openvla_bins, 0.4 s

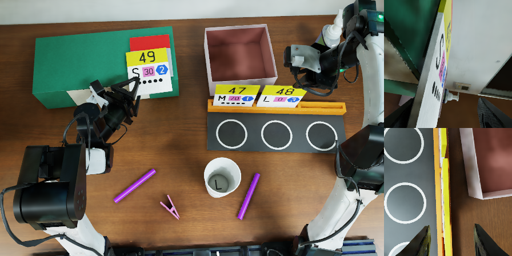R 269 -123 809, -42 22 88, 5 -96 27, 35. L -148 -112 861, 51 -75 43, -1 -50 -86, 49. Camera 897, 1 -36 -93

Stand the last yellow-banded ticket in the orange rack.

128 128 128 128 128 128 92 128 128 128 128 128 128 45
